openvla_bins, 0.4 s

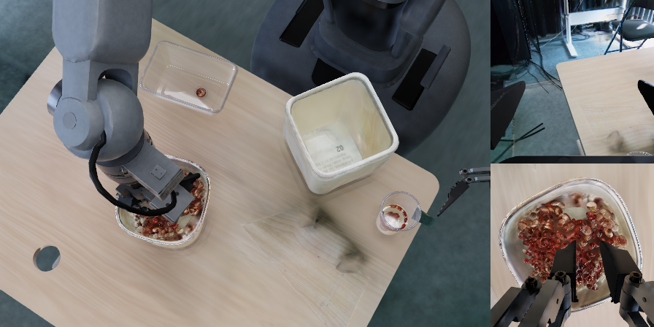R -129 68 962, 12 40 91, -63 74 -25, 23. L 309 108 860, -71 71 6, -68 -70 24, 98. Camera 1103, 0 -31 -95

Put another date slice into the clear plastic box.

131 138 152 128 128 128 59 128 128 128 128 128 128 255
